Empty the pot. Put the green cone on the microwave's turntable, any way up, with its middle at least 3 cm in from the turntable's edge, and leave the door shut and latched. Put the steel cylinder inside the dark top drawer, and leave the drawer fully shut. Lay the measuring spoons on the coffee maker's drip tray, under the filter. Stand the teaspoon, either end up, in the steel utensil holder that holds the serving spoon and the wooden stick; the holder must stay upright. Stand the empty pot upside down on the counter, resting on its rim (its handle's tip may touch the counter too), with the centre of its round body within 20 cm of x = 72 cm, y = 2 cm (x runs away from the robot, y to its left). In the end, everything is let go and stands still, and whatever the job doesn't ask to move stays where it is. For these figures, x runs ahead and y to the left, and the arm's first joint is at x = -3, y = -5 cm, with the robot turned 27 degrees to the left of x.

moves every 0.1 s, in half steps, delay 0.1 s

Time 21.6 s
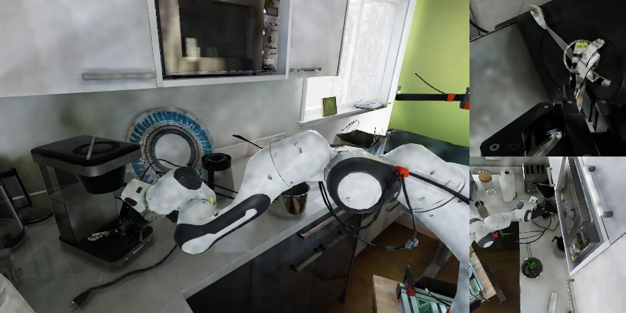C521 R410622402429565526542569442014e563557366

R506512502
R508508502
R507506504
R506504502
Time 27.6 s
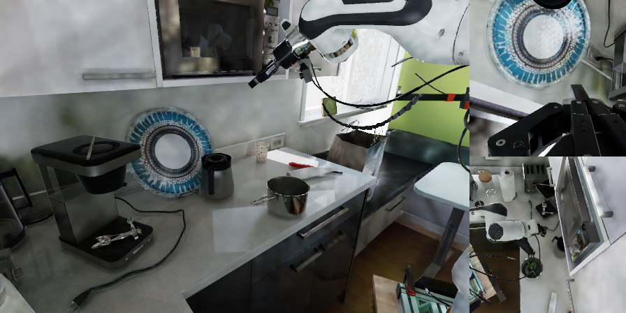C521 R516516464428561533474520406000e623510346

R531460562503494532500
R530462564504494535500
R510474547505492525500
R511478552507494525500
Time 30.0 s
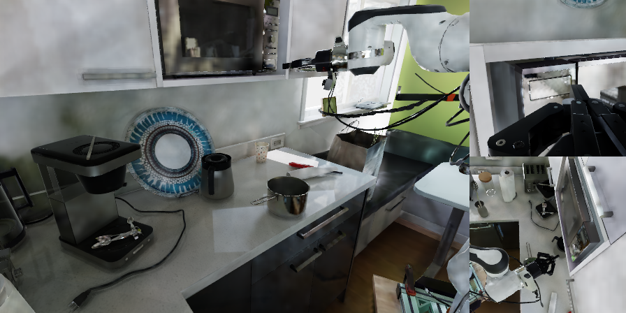C521 R547504499411512543456496410000e626511356

R472484510512490502500
R472484510512490502500
R472486508512490502500
R476490509510492503500
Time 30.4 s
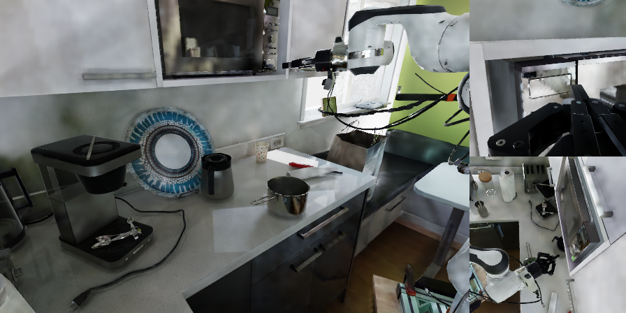C521 R545502499410511541458498409000e625511357

R482492509508496502500
R490494505
R496496501
R499496496
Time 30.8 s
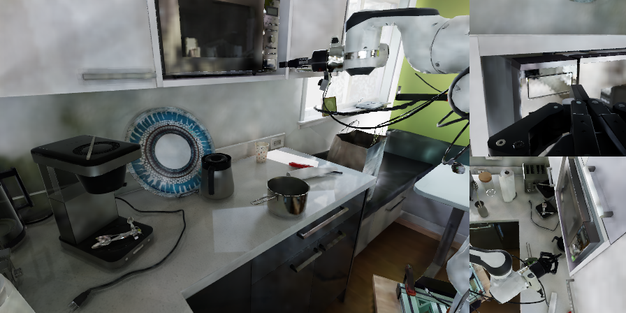C521 R543502501409509540460501408000e624512360

R502498494
R504500495
R504502495
R502502494
R502502494
R502502494
R502502494
R502502494
R488502511
R476502524
R472502529
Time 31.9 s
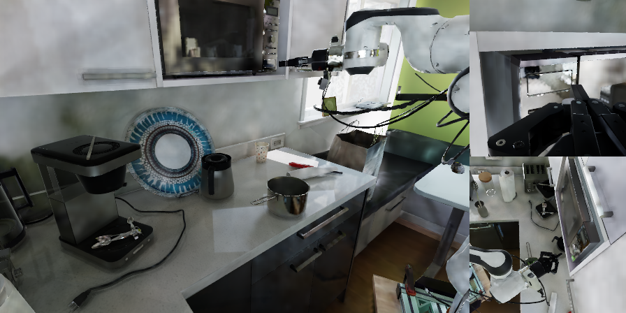C521 R542501500409509540460501408000e624512360

R469500541
R469498547
R468496549
R471496546
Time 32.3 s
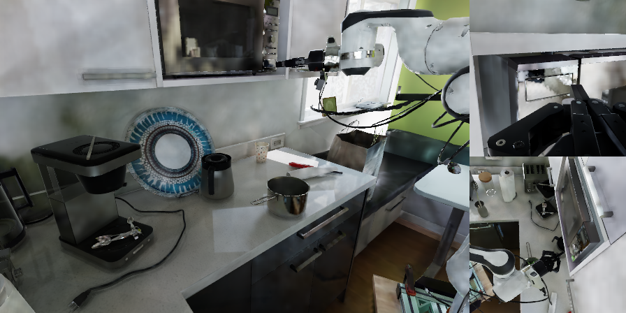C521 R539502503408508539461501408000e623513363

R474496542
R477496539
R480496538
R481496536
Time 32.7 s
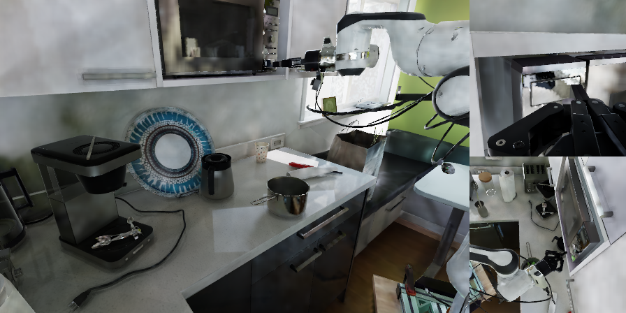C521 R537502505408508539461502408000e622514366

R481498536
R481498536
R482500532
R485500529
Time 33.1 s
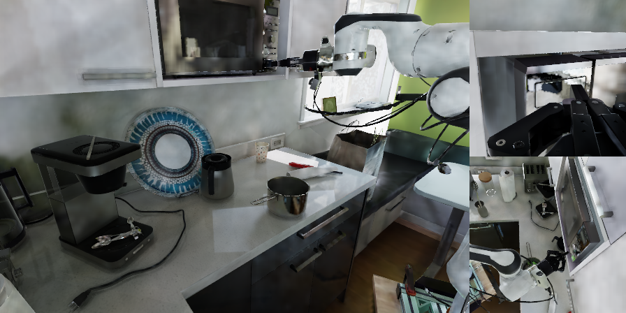C521 R536501507408507539461501408000e621515368

R488500526497504497500
R488500524497504497500
R489502522497504497500
R489502522495504496500
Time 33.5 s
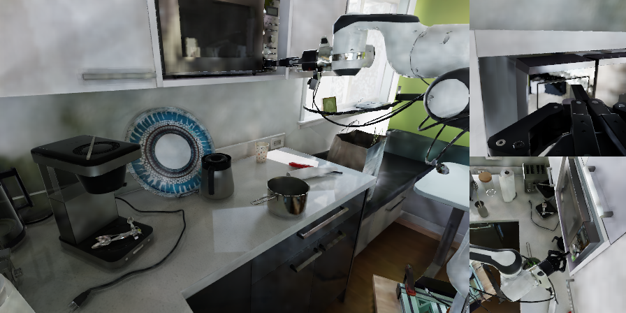C521 R536501508408507539461501408000e620516369

R490504518
R494502513
R498502508
R500502506
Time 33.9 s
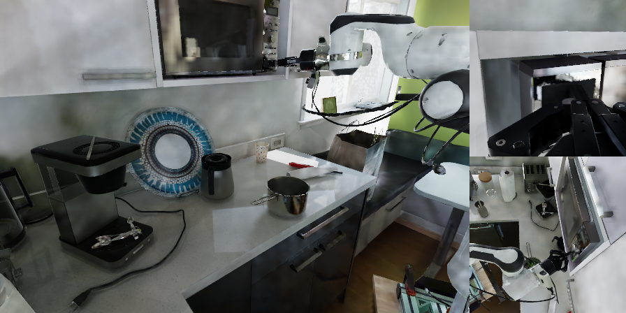C521 R534501510409509540460500408000e619517371

R501502504
hold
hold
R504502501
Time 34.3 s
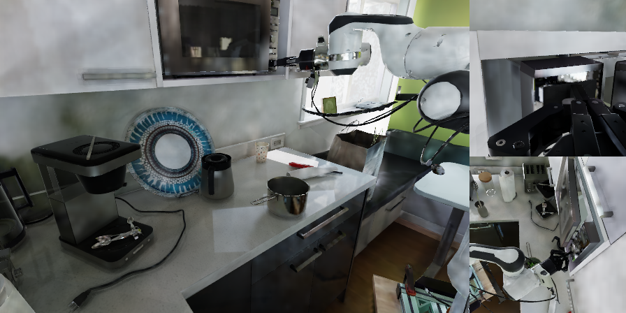C521 R534501510409510540460500408000e619517371

hold
hold
hold
hold
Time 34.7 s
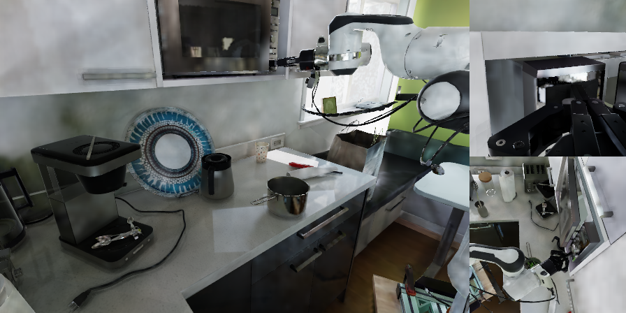C521 R534501511409510540460500409000e619517371

hold
R512500483500498500514
R523500467
R524502455502492501519
R522504444501484503509
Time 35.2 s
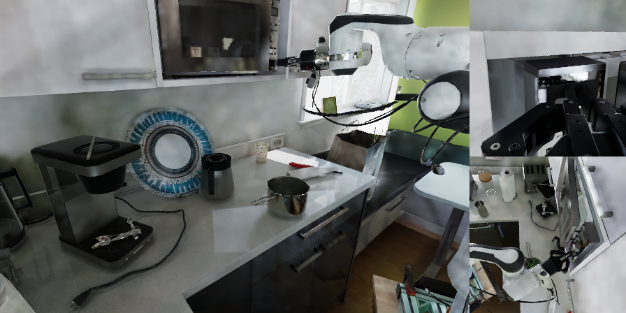C521 R536501510409510540459500409014e620517371

R514504435503476503527
R510504434503470505519
R507502435504468508538
R505500437506468508528
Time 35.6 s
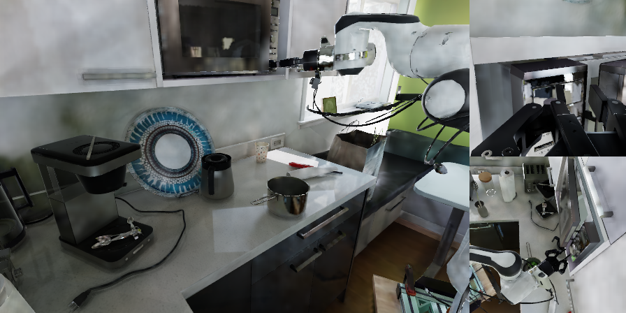C521 R536503505405511530470498405041e621516370

R496496440505466510529
R486494443507466511520
R470492447508464509511
R460490452508464509500
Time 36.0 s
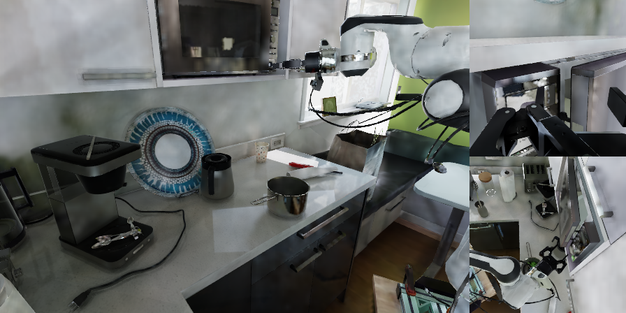C521 R534504498402510516484498401070e622517371

R455484463508470509500
R455482476508478509500
R455480482506486508500
R455480484506490508500
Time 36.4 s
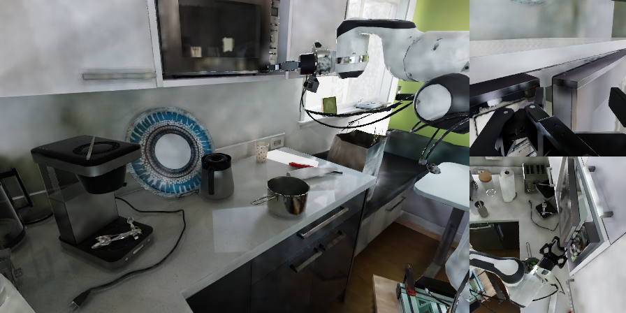C521 R528505495401510506494498400070e620518375

R466478475506492508500
R478478468506494508500
R493480448504498508500
R502480425504502508500
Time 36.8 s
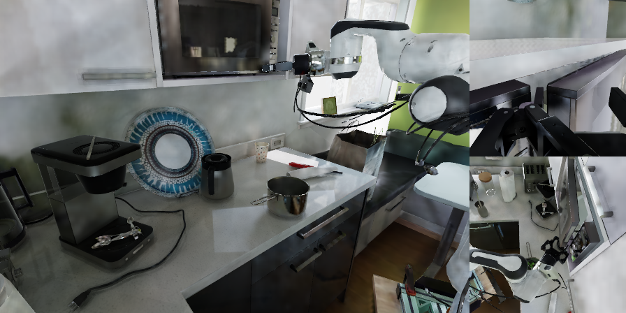C521 R523505493401509504496498400070e619518374

R514482402504506508500
R523484379506510508500
R523486386506510508500
R529492379506510508500
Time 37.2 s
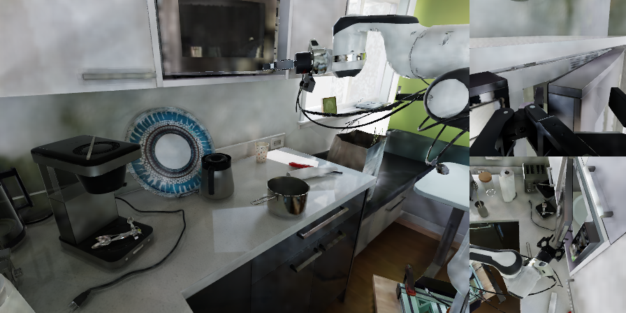C521 R525503484401509508492499400070e622514365

R533498374505510506500
R529504392505510506500
R529506386505510506500
R527506381505512506500
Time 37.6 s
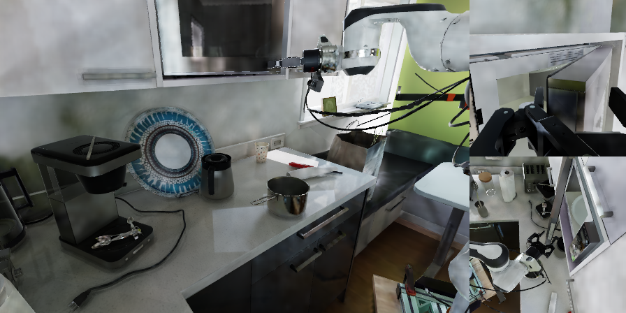C521 R528502473401509513487498401070e627510350

R520508393505510506500
R518508386507510504500
R516508379507510504500
R514510393507508504500
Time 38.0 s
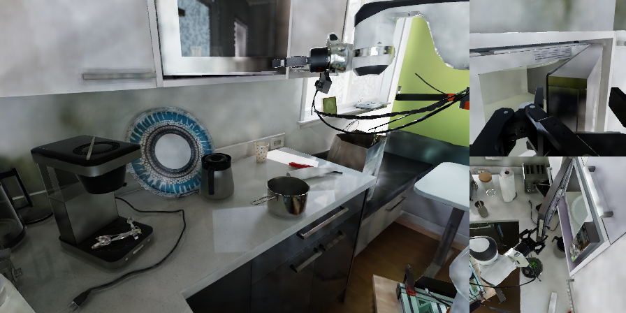C521 R531501462402508519481498402070e631509337

R510512386505510504500
R508512381505512504500
R507514397505510504500
R503516390504510501500
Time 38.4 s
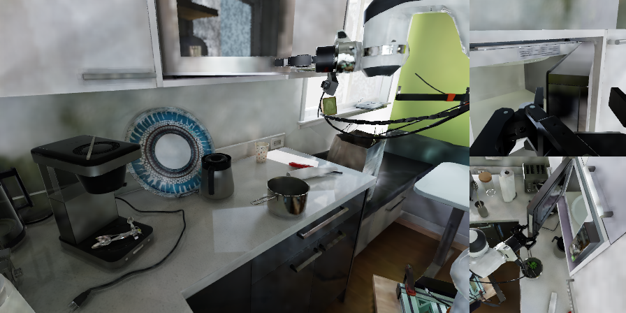C521 R531501450403507524476499403070e636510325

R502516385504510501500
R502518400501510503500
R495518394501510503500
R493518389499512502500
